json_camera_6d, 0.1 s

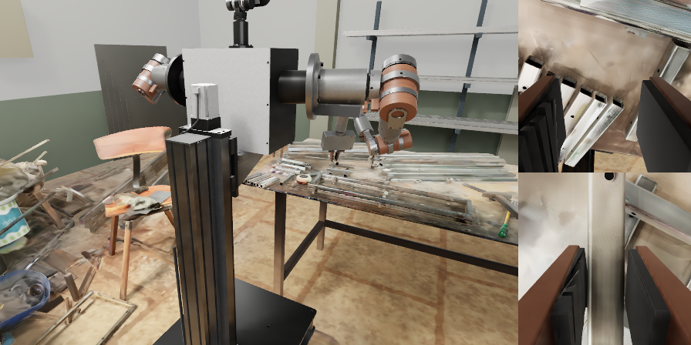R 370 -74 1567, -2 75 66, 100 -3 7, 16. L 89 -85 1520, -4 99 16, 98 7 -20, 29. Camera 557, 0 -94 -35
{"right": {"position": [0.370, -0.074, 1.567], "rotation": [-0.078, -0.658, 0.749, 0.997, -0.034, 0.074], "gripper": 0.016}, "left": {"position": [0.089, -0.085, 1.520], "rotation": [0.208, -0.148, 0.967, 0.977, 0.068, -0.200], "gripper": 0.029}}

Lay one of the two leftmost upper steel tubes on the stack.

{"right": {"position": [0.373, -0.063, 1.577], "rotation": [0.232, -0.648, 0.726, 0.968, 0.082, -0.236], "gripper": 0.000}, "left": {"position": [0.042, -0.059, 1.518], "rotation": [0.524, -0.103, 0.845, 0.844, 0.190, -0.501], "gripper": 0.028}}
